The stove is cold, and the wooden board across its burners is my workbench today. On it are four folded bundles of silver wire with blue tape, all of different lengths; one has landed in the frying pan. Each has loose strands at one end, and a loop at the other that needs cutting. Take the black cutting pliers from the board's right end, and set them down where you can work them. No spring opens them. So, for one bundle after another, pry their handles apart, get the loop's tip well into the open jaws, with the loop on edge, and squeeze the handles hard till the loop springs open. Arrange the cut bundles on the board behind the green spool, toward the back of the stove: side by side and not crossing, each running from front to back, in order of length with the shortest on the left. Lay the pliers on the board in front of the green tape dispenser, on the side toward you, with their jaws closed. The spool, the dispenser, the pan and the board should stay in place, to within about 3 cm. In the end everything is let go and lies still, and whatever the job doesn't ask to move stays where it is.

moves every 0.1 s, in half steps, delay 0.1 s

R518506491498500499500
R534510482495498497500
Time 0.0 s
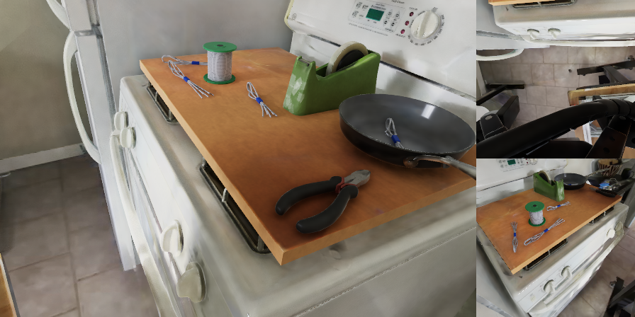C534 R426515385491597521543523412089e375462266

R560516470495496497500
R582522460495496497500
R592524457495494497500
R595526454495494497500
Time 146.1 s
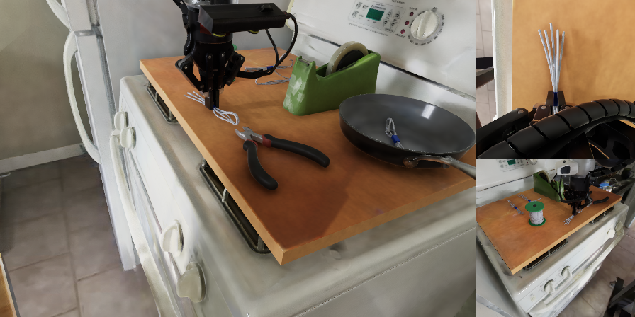C534 R491565391500600500583500556008e419453306

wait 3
R501500498
R503500495
R506500490
R509500487
R510502485
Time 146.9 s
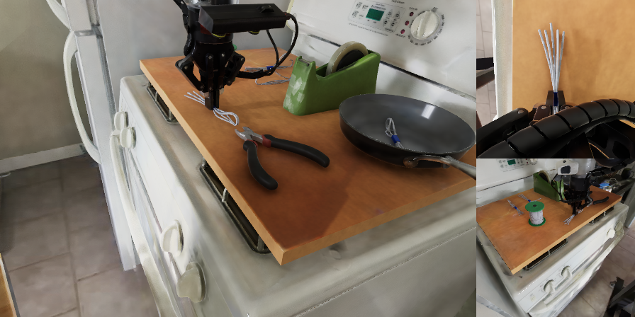C534 R491565390500600500583500555008e419453306

R510502483
R508502483
R508502483
R510504483
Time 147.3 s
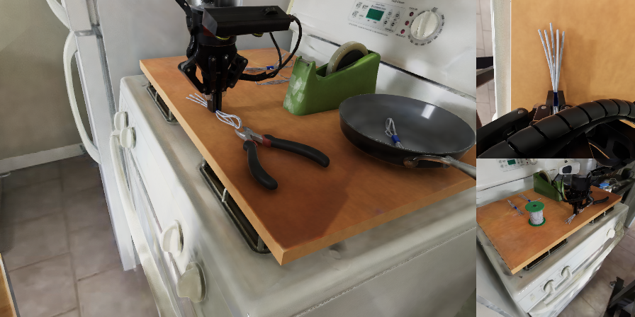C534 R492565388500600499583500555008e420453306

R511502487
R509502489
R507500494
R505500495
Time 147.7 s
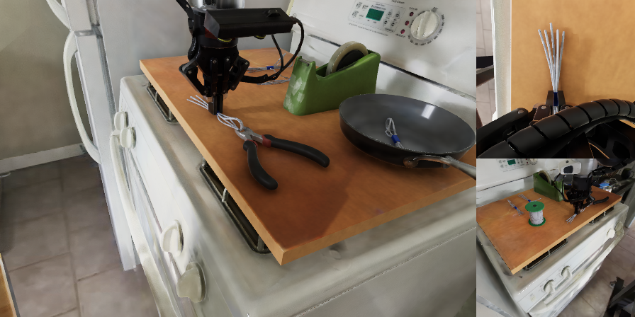C534 R493565387499600499583501556008e420453305

R505500496
R505500496
R505500496
R503500497
hold
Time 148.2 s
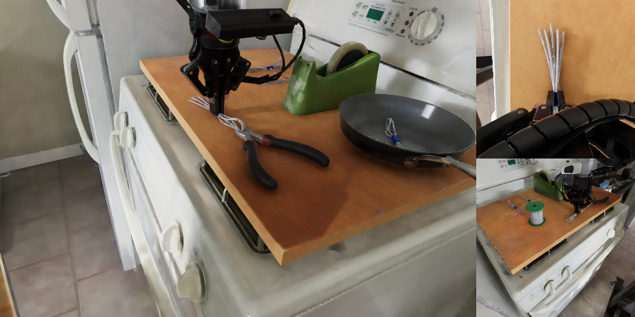C534 R494565386500600500583500555008e420453305

hold
hold
hold
hold
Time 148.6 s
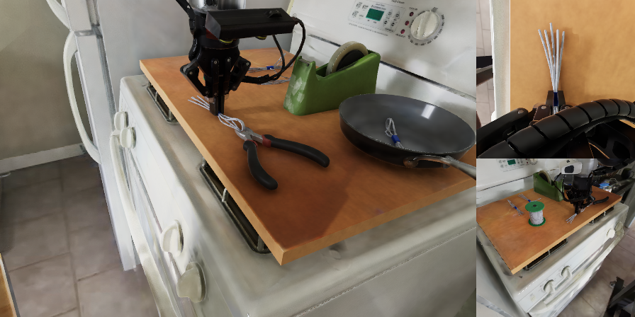C534 R493565387500600500583500556008e419453305

hold
hold
R502500499500500500523
R502500499500500500523
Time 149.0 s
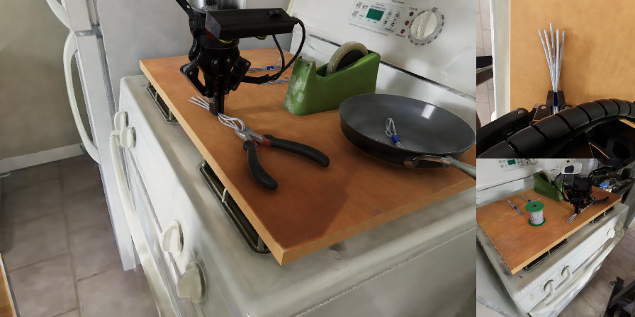C534 R493565386500600500583500556009e419453305

R502500499500500500521
R500500500500500500512
hold
hold
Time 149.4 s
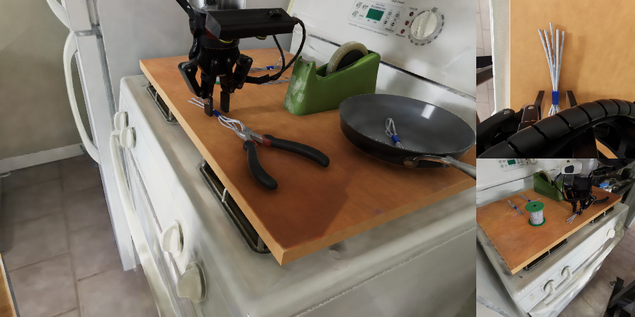C534 R494565386500600500583500556031e419453305

hold
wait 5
R510500485500500500540
R522498469500500500540
R538500443500500500540
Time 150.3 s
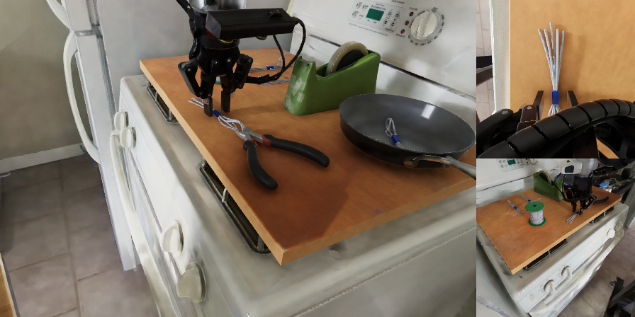C534 R494565386500600500583500556043e420452304

R550502426500500500540
R552504419500500500537
R553504416500500500527
R548504420500500500517
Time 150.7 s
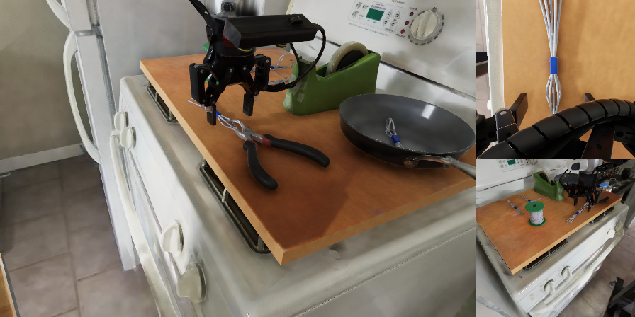C534 R502566375499600500583500555082e420452302

R544504427500498500508
R535504440
R530502452
R524502460
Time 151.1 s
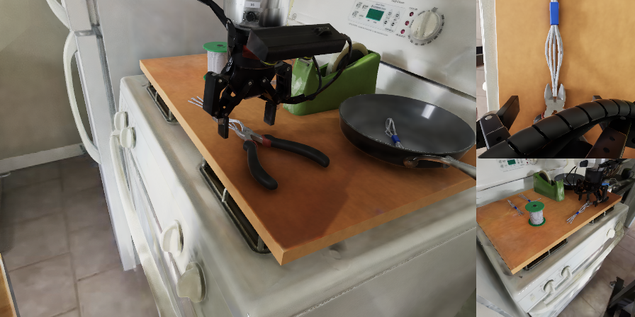C534 R508566365499600500583501555089e420452300

R522502467
R518502470
R516502475
R514502477
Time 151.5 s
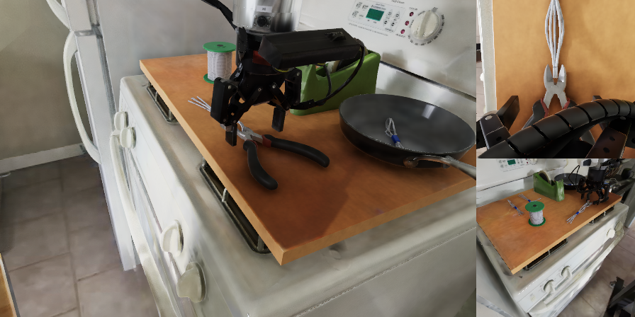C534 R510567361499600500583501555089e421452299

R512502482
R512502482
R513502480
R513500480
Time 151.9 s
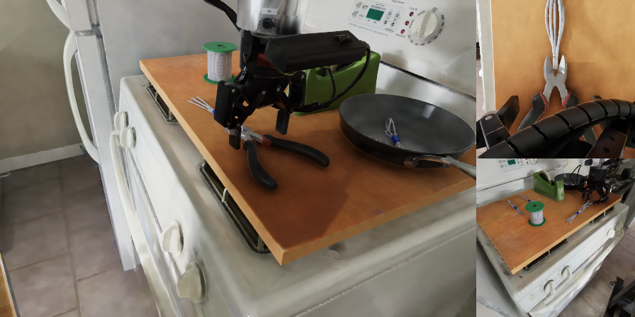C534 R511567360499600500583501556089e421452299

R510500485
R507500490
R504500493
R504500493
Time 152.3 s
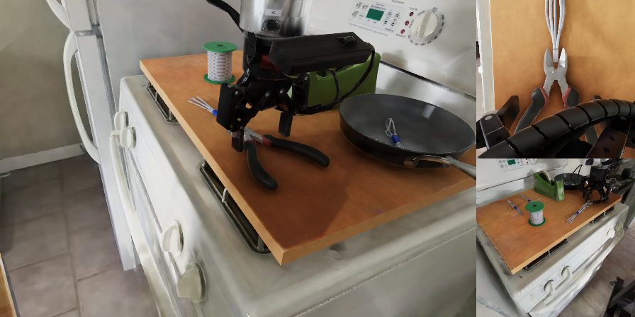C534 R512567358499600500583501556089e421452299

R504500493
R505500495
hold
hold
hold
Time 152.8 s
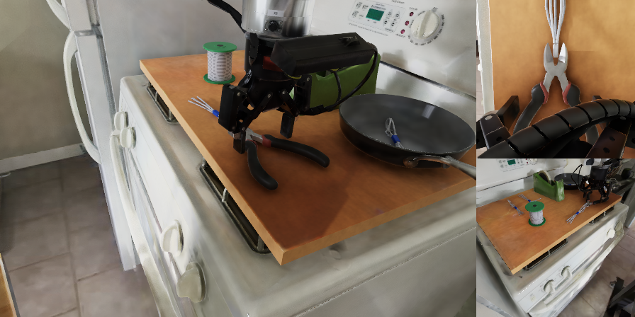C534 R513567357499600500583500556089e421452299

hold
hold
hold
hold
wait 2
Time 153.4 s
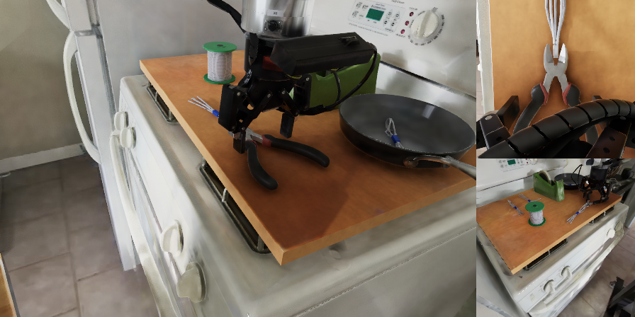C534 R513567357499600500583500556089e421452299

hold
R500498500500502500484
R500496500500502500484
R500496500500502500460
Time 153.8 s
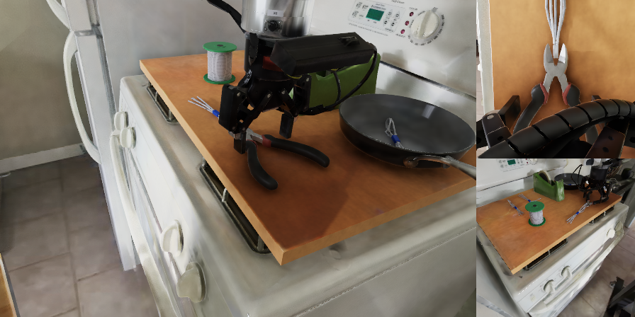C534 R513567357499600500583500556076e421452298

R500498500500502500460
R498498501500502500460
R498500499500502500460
R498504499498502501460
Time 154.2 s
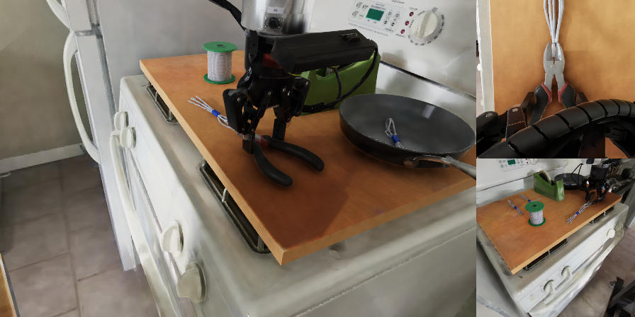C534 R513566358500600501583500556053e421452298

R498504499498502501460
R498504499498502501460
R498504499498502501460
R498504499
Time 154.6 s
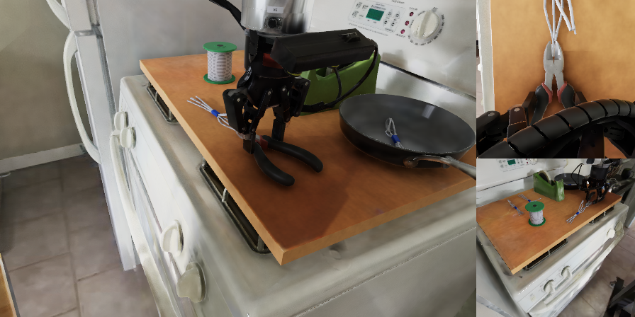C534 R513566358500600501583500556053e421452298

R498504499
R498504499
R498504499
R498504499
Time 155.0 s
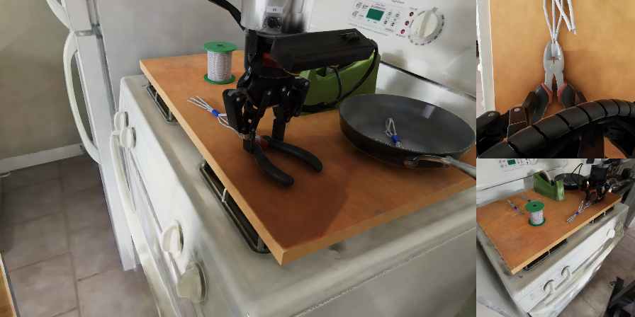C534 R513566358500600500583500555053e421452298

R498504499
R498504499
R498504499
R498504499
R498504499
R498504499
R498504499
R498504499500498500514
R498504499500498500514
R498504499500498500514
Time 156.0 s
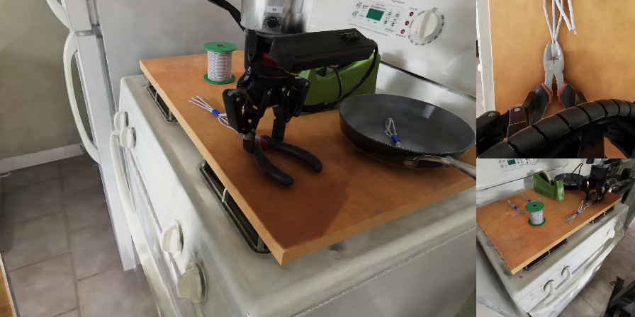C534 R513566357500600500583500555056e421452298

R501500502500498500508
R508492506
R510490506
R510490506
R510492506
R508492506
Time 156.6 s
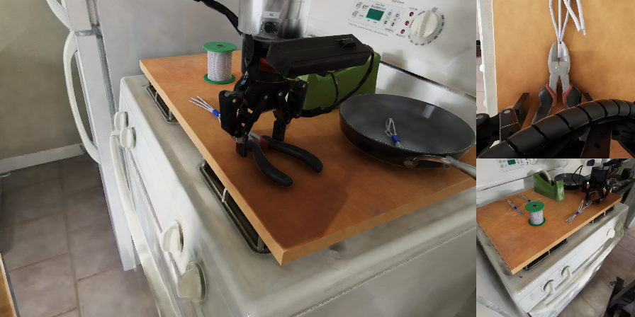C534 R512567357500600500583501555067e421452298

R505496505
hold
R502484499
R499468498
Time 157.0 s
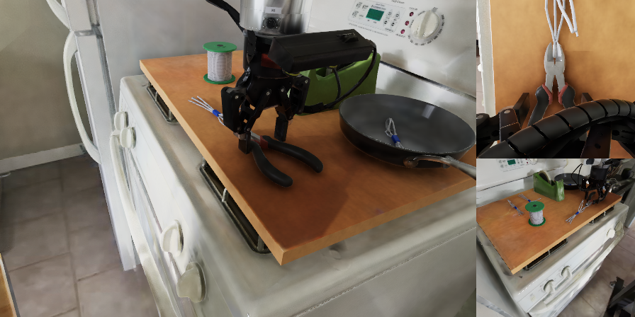C534 R513566358500600500583500555067e420452298

R502458493
R500452485
R512458463499498502460
R523466442499496504460
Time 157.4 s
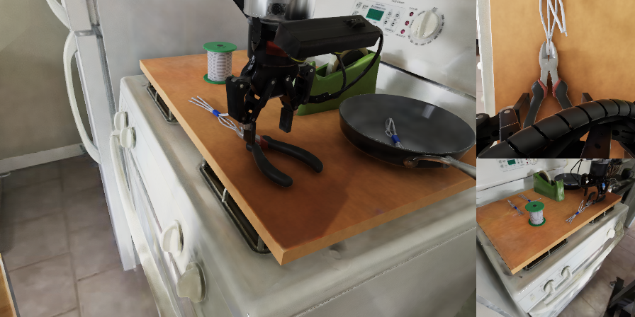C534 R515561358502600501583498556064e420452297

R532482429499496504460
R532492429499496504460
R523498442499498504460
R510508462499498504467
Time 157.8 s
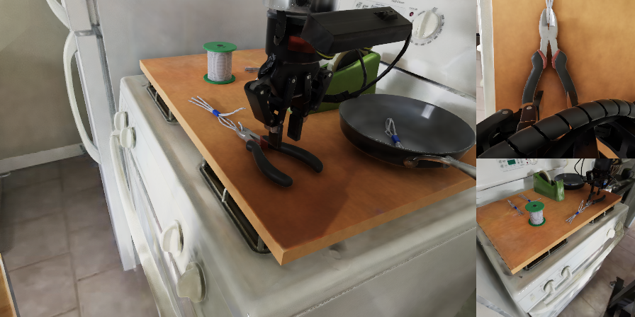C534 R521559349502600501582498557023e420452296

R502518477499498504477
R498526486499498504487
R497532490
R498532492
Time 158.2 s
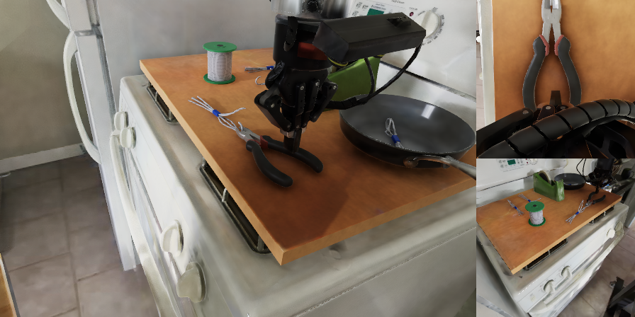C534 R522560347501600500582499558000e421452296

R498528494
R496526495
R496526495
R496524495
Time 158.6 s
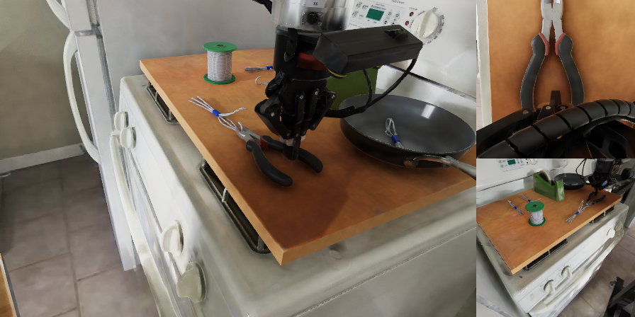C534 R522563347501600499582500558000e422452297

R496520495
R496516495
R495514495
R495512495
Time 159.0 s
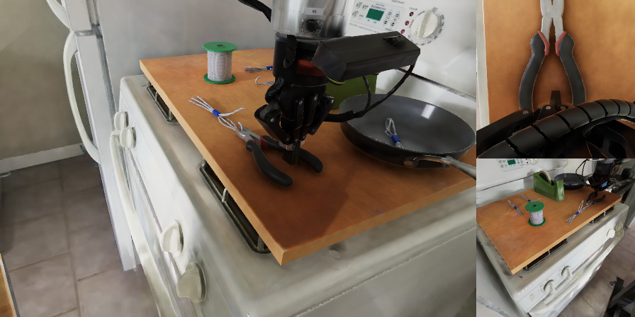C534 R522565346501600499581500558000e422452298

R495510497503502503525
R496508499502500501525
R499504502502500501540
R499502502502500499540
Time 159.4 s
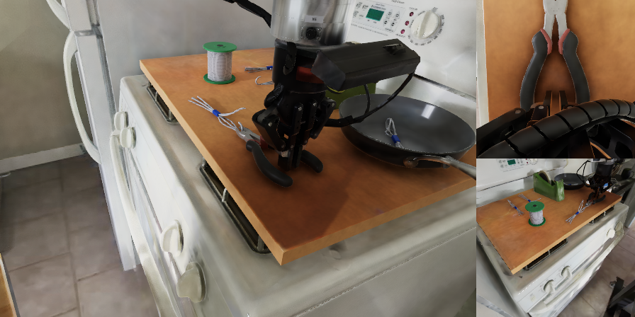C534 R521566346500600500582500558023e422452298

R499500502500500500534
R498500501500500500524
R498500501500500500515
R498500501500500500505
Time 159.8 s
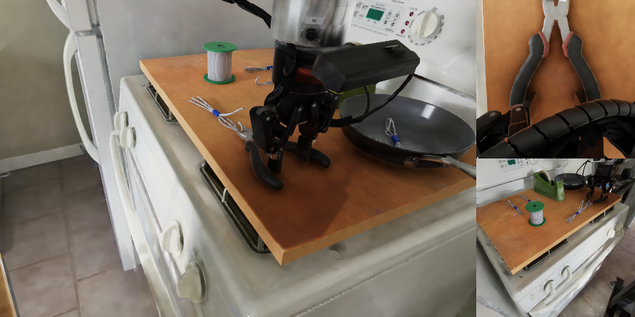C534 R521566346500600500582500558057e423452298

hold
hold
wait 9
R498496501500500500491
R500494500500500500491
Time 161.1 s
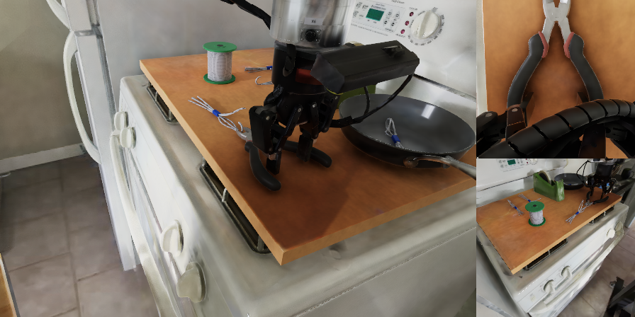C534 R521566346500600500582500558056e422452298

R499472502500500500493
R499452502
R488432537503500503494
R472418568504500505494
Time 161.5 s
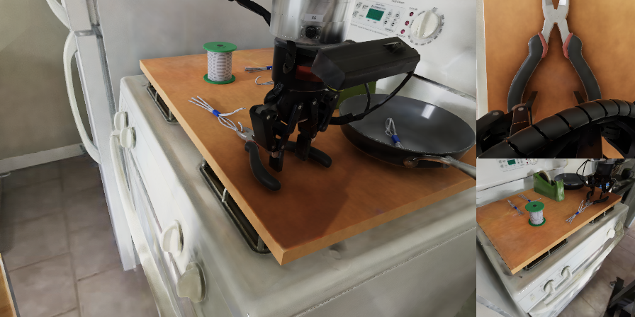C534 R521564347501600501581499558046e421452297

R459430591504502507490
R453450597504504507495
R452468593502504508500
R466482564500506506500
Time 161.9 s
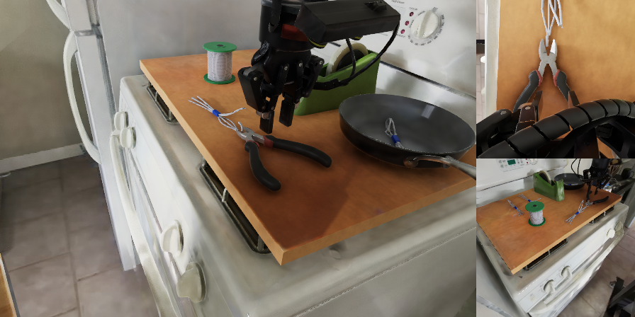C534 R515556361499600506580498559036e419452296

R463486558500506506500
R459488561500506508500
R449490571502506508500
R460490557500504506500
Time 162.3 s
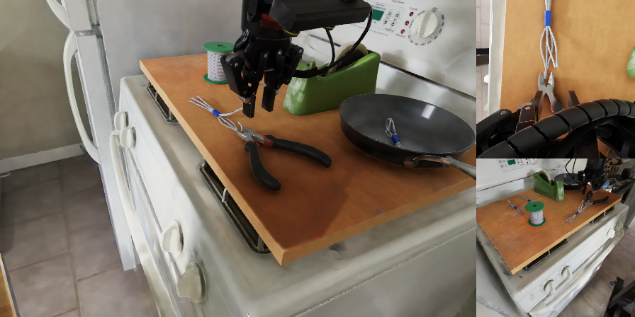C534 R509555370497600508581498559036e419452297

R454496557500504506500
R449500556500506506500
R446504557502506508500
R452506549502506506500
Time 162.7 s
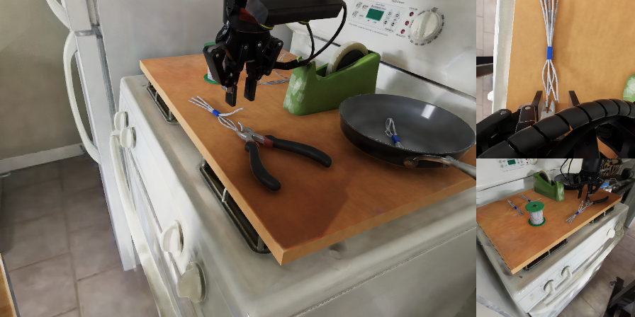C534 R501555379495599510581498559036e418452298

R459516539501506504500
R469522530501506504500
R476526526501506502500
R481526522
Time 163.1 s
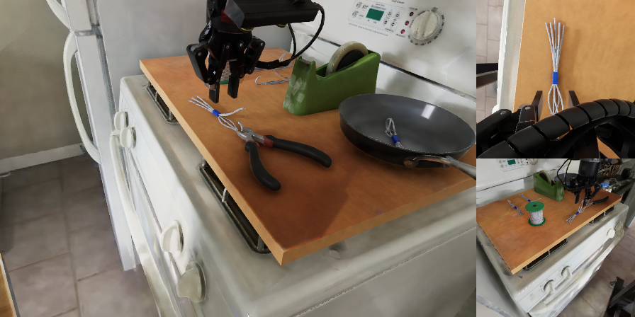C534 R495558383492599511581500559036e418452299

R487522520
R488520518501504502500
R494518514
R497520511
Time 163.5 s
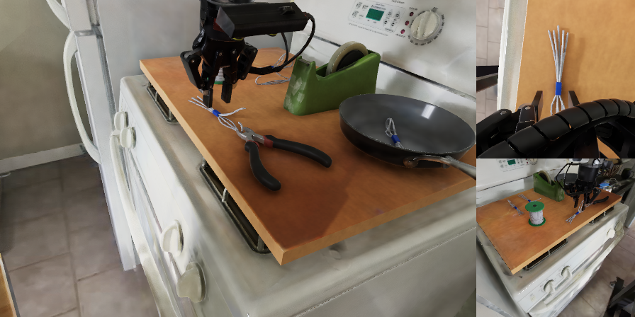C534 R493561385492599511581500559036e418452300

R501520510
R503518510
R503514510
R503508510
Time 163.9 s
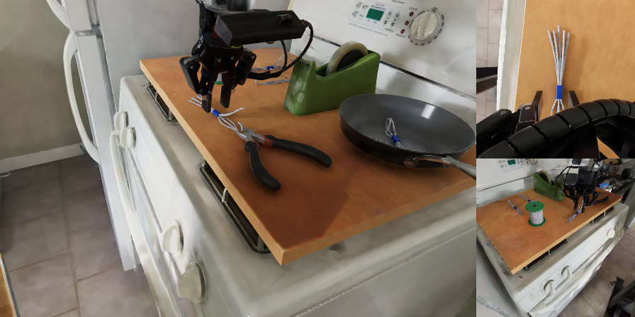C534 R493563385492599511581500558036e418452301

R503504510
R500502508
R500502508
R502502508
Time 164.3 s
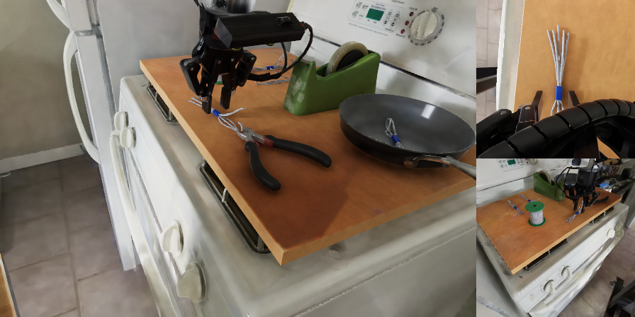C534 R493563386492599512581500558036e419452301

R502502506
R503500503
R505500503
R505498503
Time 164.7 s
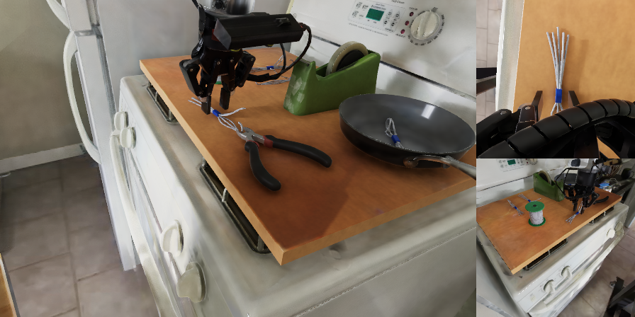C534 R493564386492599511581500558036e419452302

R505496503
R502498501
hold
hold
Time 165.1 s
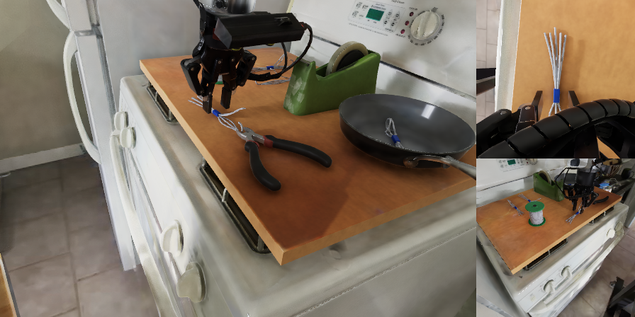C534 R493563387492599512582500557036e419452302

hold
R496508501
R495518505500502500500
R495518505
R497518503
R498512501500502500495
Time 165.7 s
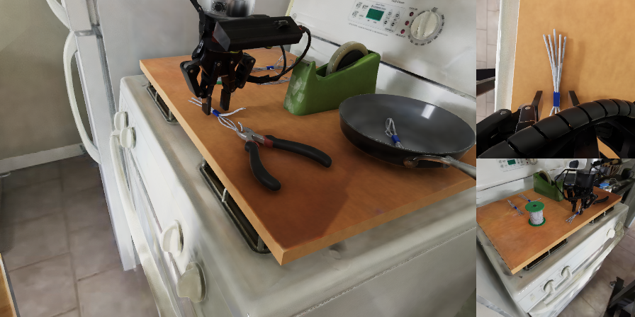C534 R493565387492599511582500557036e419452303

R498506499502500499495
R498502499502500499491
R498500499502500499495
R498500499502500499471
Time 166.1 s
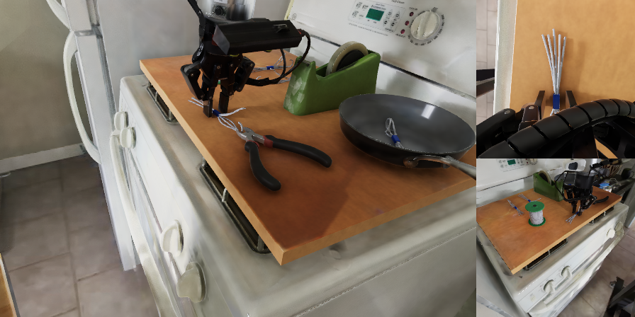C534 R493566387492599511583501556026e420452304

R498500499502500499475
R497500497502500499477
R497502497500500500488
R496502495500500500493
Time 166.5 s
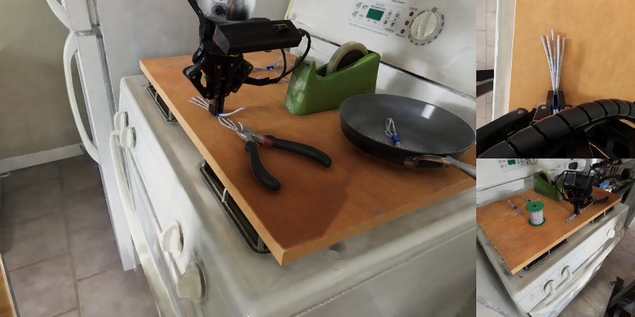C534 R493566388492599512583500556008e420452304

R496502495500500500493
R496502495500500500493
R496502495
R496502495
R496502495
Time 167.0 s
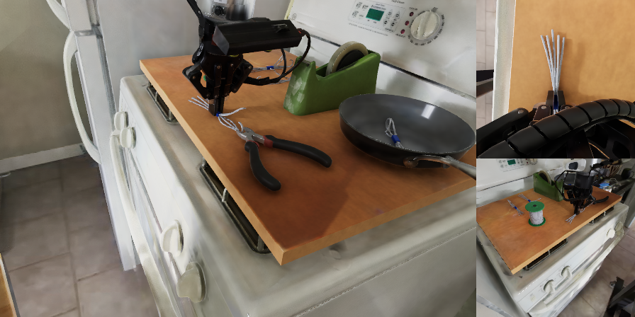C534 R493566388492599512583500556008e420452304

R496502495
R497482497
R497462497498502501493
R502436501498518501493
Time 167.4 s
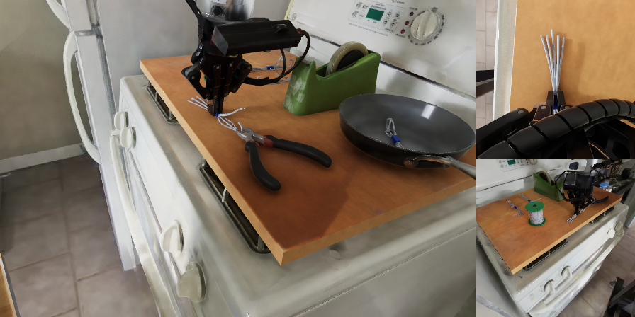C534 R492566387492599512583500556008e419452302

R506412507498532501493
R516398520498544499493
R528394532498550499493
R540408547496554499493
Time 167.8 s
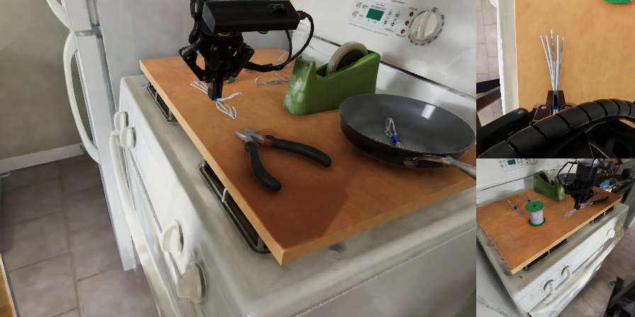C534 R493555390494599516592500539008e417452300

R550426559494554500493
R560448570492554500493
R568466578490556501493
R575484587489556499493
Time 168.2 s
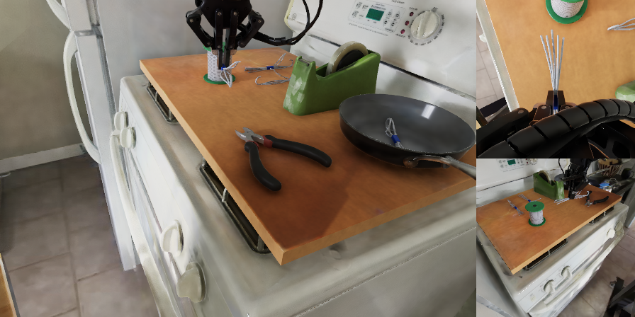C534 R497545398498598519599500512008e418452303

R578494590489556499493
R578498592489556499493
R577498595490556501493
R577500595490556501493
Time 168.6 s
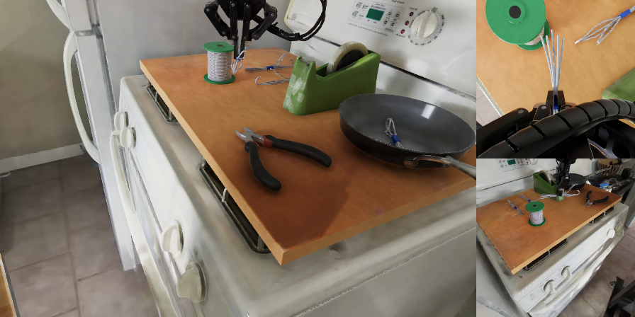C534 R505545410502598518599501484008e424455313

R577500595491554498493
R575502595491554498493
R573504596491556498493
R571508596489556499493
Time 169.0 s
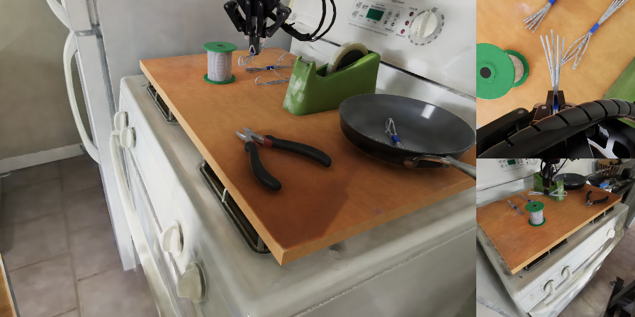C534 R514546422505598517590503457008e431461324

R572510598489556499493
R573516596489556497493
R573522596491556496493
R571532590490556494493
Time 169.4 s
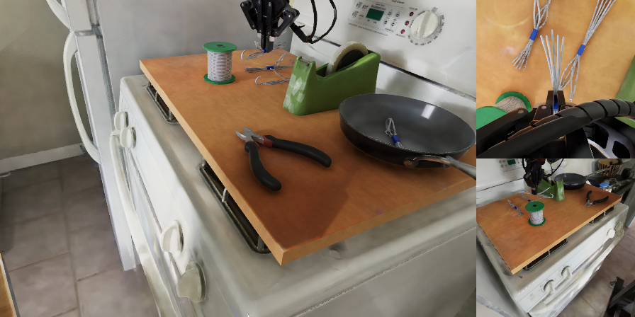C534 R521549434507599514574505433008e437470335

R566538585490554494493
R552530566490538494493
R540534553490534494493
R530534541491532496493
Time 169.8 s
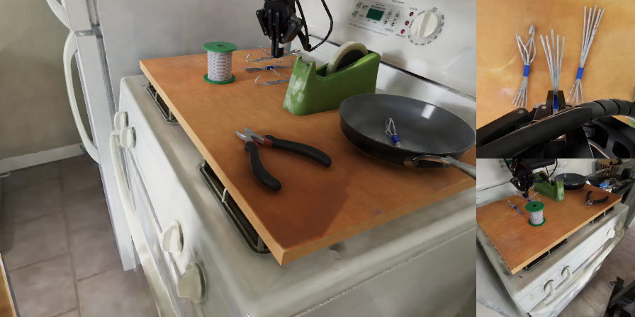C534 R528555442509599511557504418008e443480344

R524532533493530496493
R518524528493524496493
R512522521493516496493
R507518517493510496493
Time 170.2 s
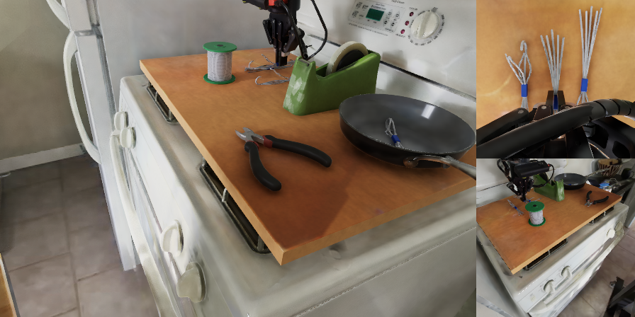C534 R531560445511599509546503412008e445486349

R503516512493506496493
R503514510495504495493
R503512510495504495493
R503512512495504495493
